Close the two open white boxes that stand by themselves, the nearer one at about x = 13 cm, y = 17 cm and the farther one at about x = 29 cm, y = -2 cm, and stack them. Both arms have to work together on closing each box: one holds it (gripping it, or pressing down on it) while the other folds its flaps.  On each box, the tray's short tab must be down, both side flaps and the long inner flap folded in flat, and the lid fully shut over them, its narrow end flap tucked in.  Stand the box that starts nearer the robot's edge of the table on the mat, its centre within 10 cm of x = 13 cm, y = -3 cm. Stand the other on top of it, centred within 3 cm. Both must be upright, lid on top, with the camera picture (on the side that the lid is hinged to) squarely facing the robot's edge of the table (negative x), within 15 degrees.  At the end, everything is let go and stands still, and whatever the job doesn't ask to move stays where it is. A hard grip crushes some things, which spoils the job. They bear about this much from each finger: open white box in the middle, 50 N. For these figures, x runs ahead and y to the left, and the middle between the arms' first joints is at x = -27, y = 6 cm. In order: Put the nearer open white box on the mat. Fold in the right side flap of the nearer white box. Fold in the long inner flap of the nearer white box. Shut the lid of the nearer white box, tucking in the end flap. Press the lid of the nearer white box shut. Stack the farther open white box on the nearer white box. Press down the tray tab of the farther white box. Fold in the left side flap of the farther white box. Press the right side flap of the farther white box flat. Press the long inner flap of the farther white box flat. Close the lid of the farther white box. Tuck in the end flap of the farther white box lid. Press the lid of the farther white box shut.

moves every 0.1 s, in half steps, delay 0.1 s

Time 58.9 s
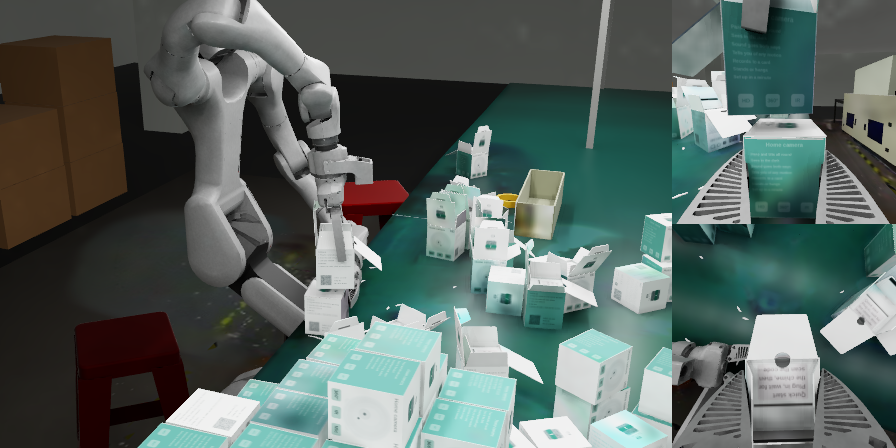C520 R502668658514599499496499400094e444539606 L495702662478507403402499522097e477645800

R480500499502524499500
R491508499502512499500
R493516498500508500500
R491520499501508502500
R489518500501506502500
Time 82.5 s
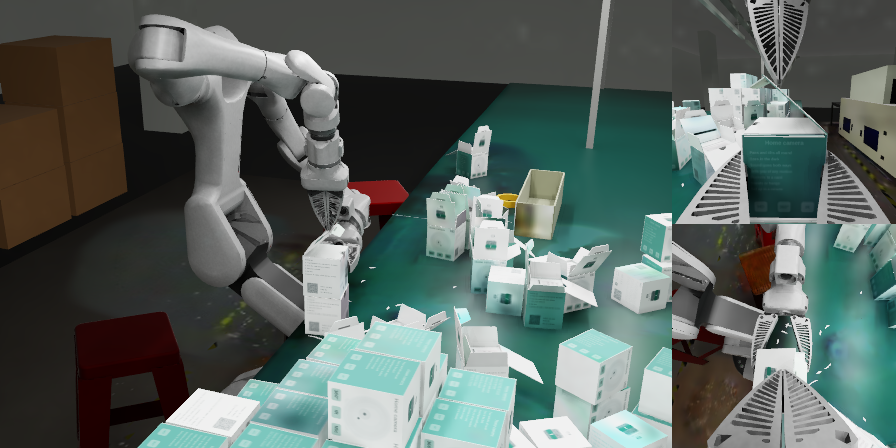C520 R497653659505595530599499487000e422554595 L494678661476507403403499524100e478637812

R554504498
R552510498e552508509
R561512499e557514510
R542518498
R511534502
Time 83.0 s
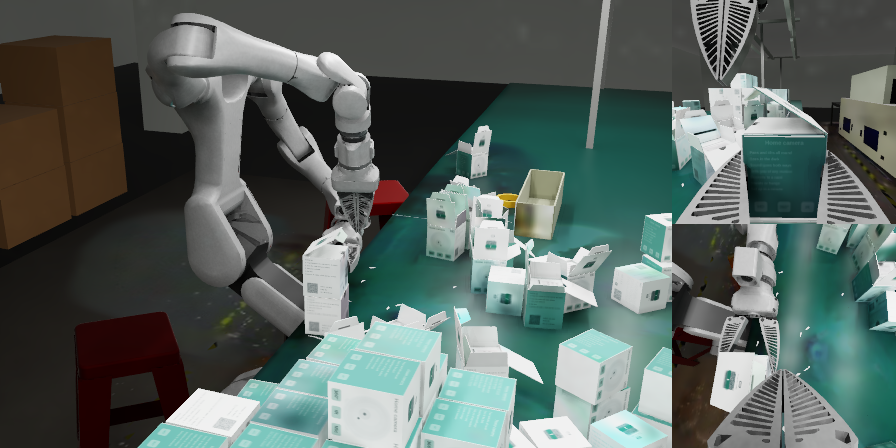C520 R513654657505595530599499487000e434554597 L494678661476507403403499524100e478637812

R498540505
R494540506
R493526505
R485512505
R481504507
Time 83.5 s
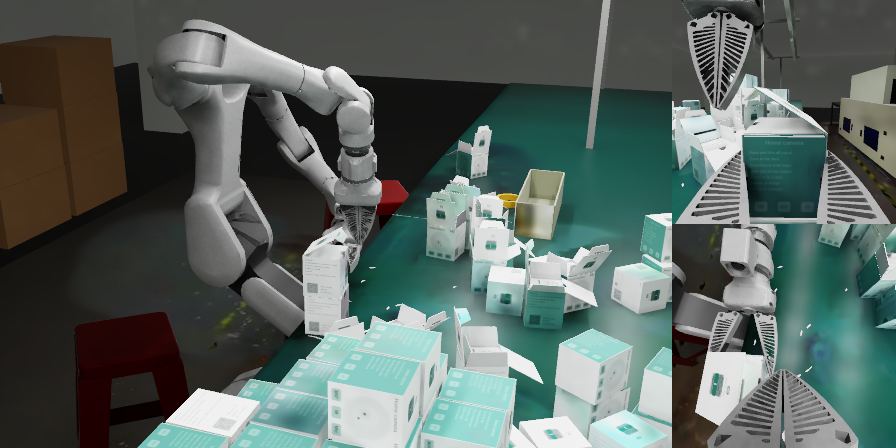C520 R513662658504595531599500487000e437557597 L494678661476507403403499524100e478637812

R482500504
R487500498
R489500498
R493498498
R495498498
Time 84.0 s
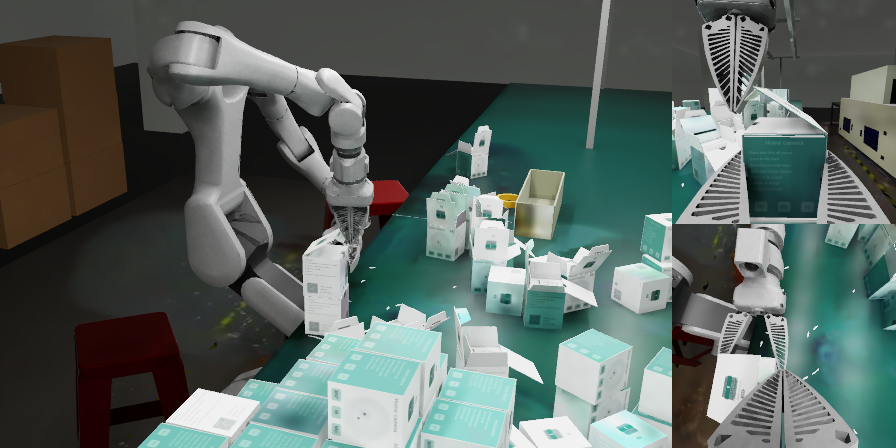C520 R508662660504595531599500487000e434557596 L494678661476507403403499524100e478637812

R493500498e492510496
R491500499e490510495
R490502501
R494500500
hold
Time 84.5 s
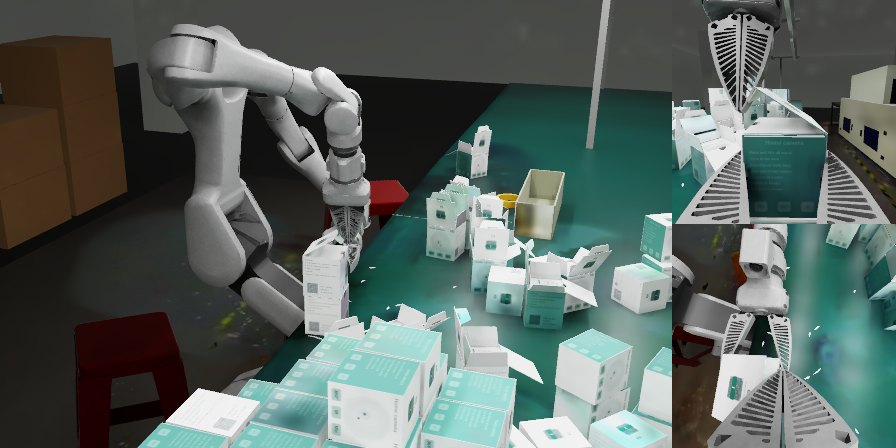C520 R507662660504595531599500487000e433558595 L494678661476507403403499524100e478637812

hold
hold
hold
R497500499
R496500499
R496498499
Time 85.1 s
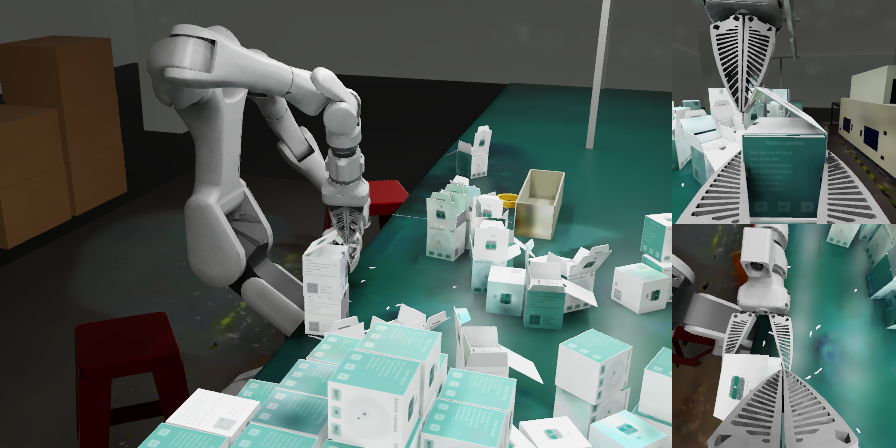C520 R506662660504595531599500487000e432558595 L494678661476507403403499524100e478637812

R494500500
R492502501
R500500500
R500500500
hold
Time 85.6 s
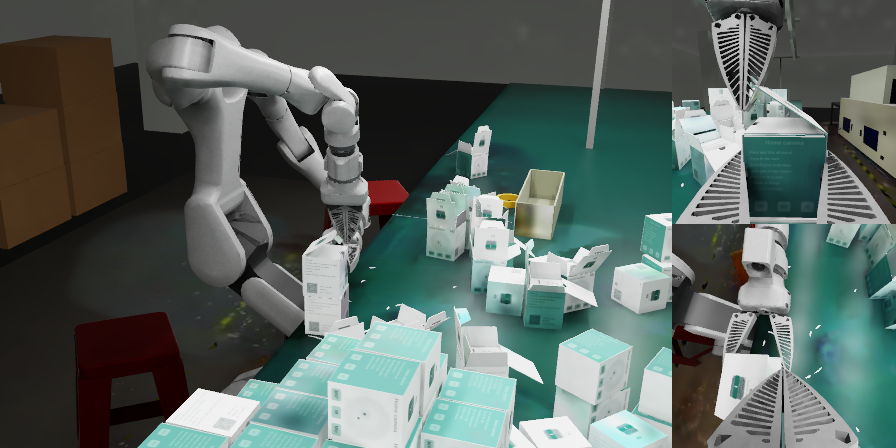C520 R506662660505595530599499487000e432558595 L494678661476507403403499524100e478637812

hold
hold
R515484499
R530466496
R520440497
R502424499
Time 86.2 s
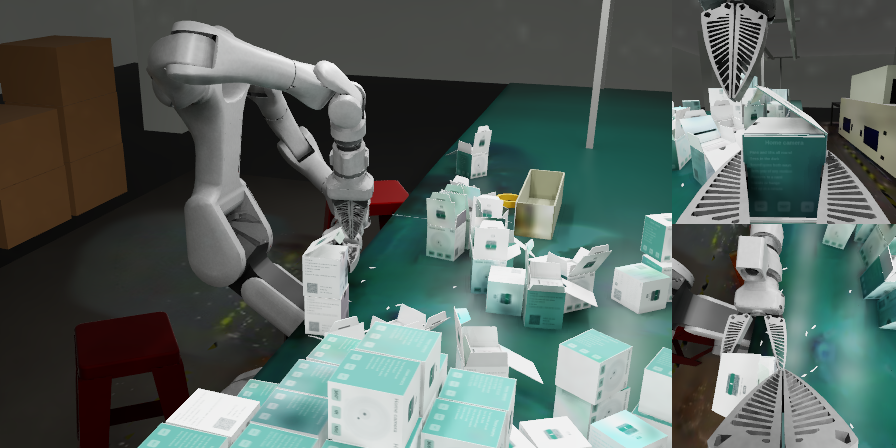C520 R509657659504595530599500487000e433557596 L494678661476507403403499524100e478637812

R475434502e464494494
R451456505e447508487
R436488504
R436506504
R461506503
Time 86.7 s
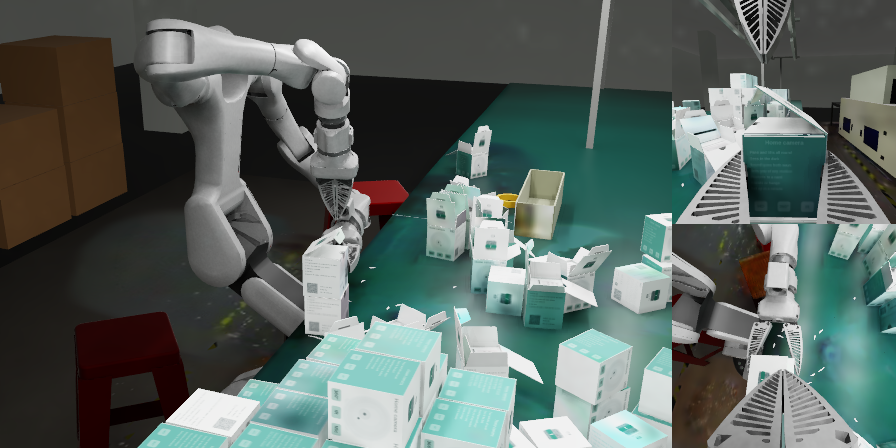C520 R498647660503595531599501487000e425556594 L494678661476507403403499524100e478637812

R493522498
R506538494
R501544497
R500532500
R504526501
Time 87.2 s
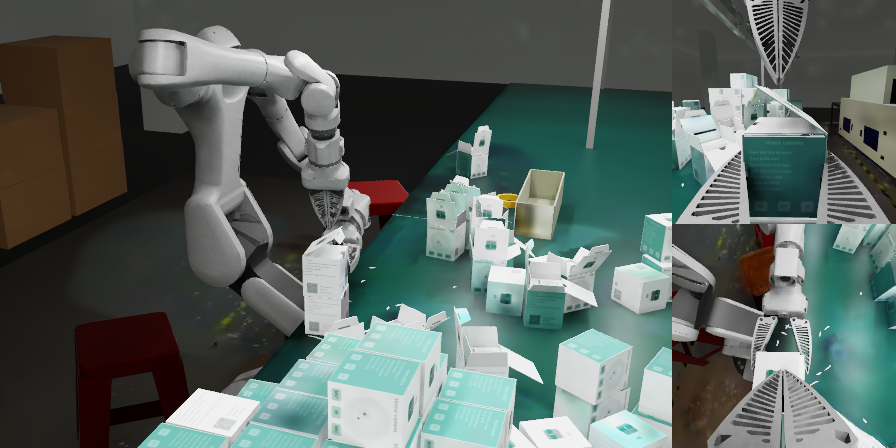C520 R495654660504595530599500486000e422560593 L494678661476507403403499524100e478637812

R510522499
R509520497
R508516497
R506514498
R506514500
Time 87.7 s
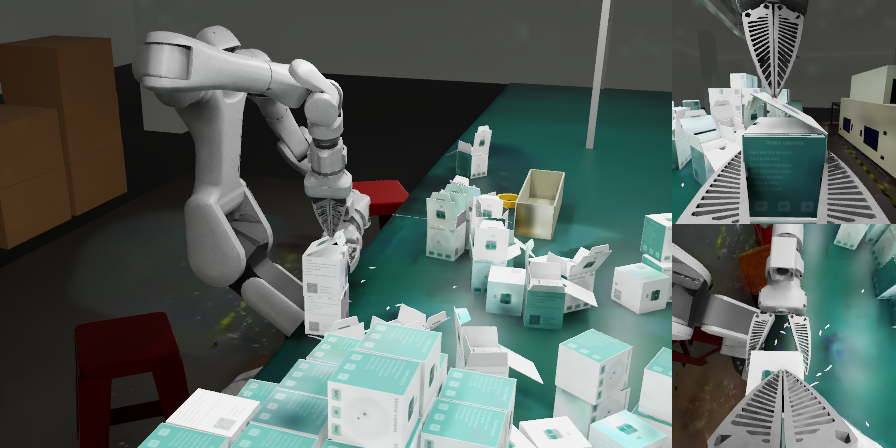C520 R497658660504595530599500487000e423561593 L494678661476507403403499524100e478637812

R506514500
R506512498
R506510498
R504508499
R502504499
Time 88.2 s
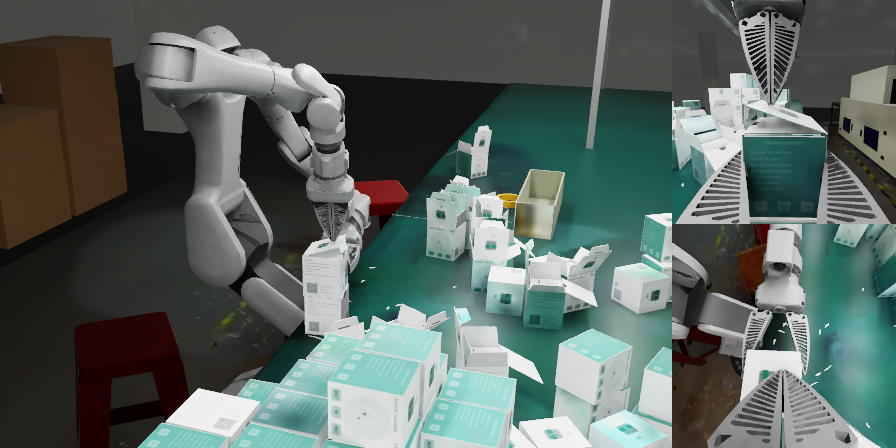C520 R498660659504595530599500487000e424562593 L494678661476507403403499524100e478637812

R503502501
R503502501
R502502499
R502506499
R502510499
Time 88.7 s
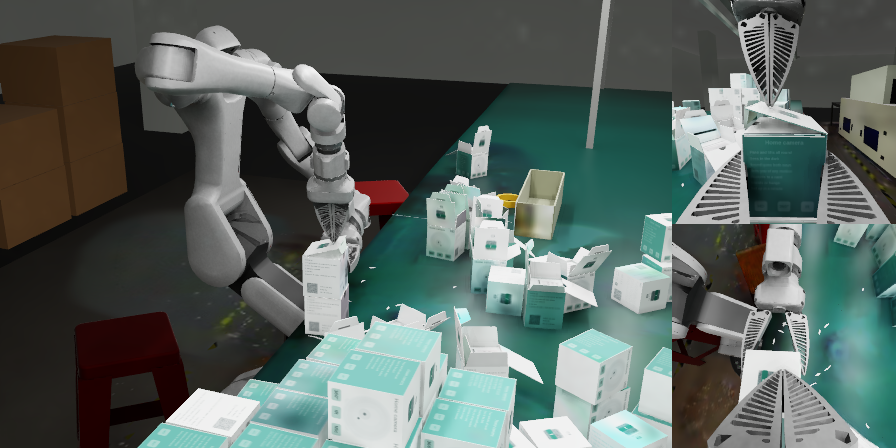C520 R498661659504595530599500487000e424562593 L494678661476507403403499524099e478637812

R502512499
R502510499
R502510499
R502510499
R502510499
